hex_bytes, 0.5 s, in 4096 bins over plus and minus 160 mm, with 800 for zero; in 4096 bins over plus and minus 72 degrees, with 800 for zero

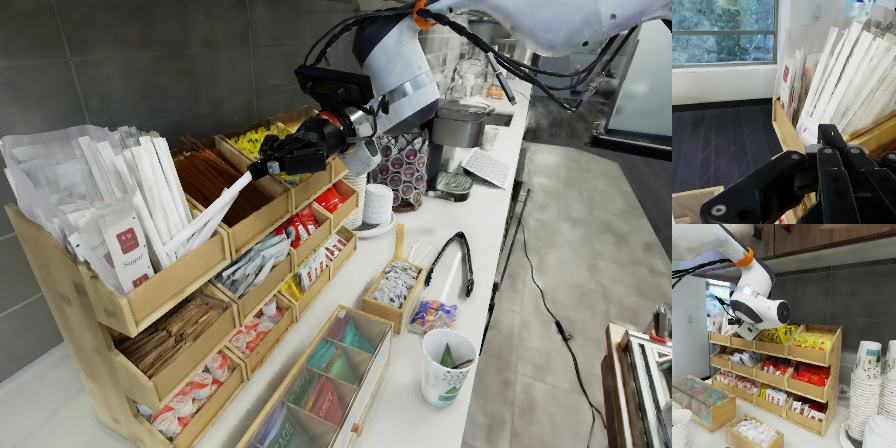R -106 187 493, -64 15 -75, -76 -2 65, 2. Camera 571, 1 48 88, 100 -3 0

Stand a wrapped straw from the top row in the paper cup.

7A65C35EC8297FD7FAFA6
